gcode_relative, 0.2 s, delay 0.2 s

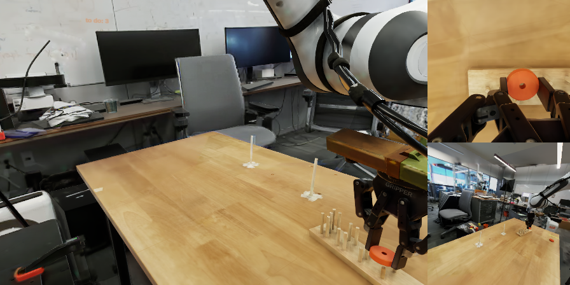R 596 -192 61, -14 5 -99, 16 99 3, 36. Camera 210 -357 357, 50 81 -31, 84 -54 -7

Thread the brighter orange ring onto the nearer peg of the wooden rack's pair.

G91 G1 X0.0 Y0.0 Z-0.6 A0.0 B0.0 C0.0 S0.3
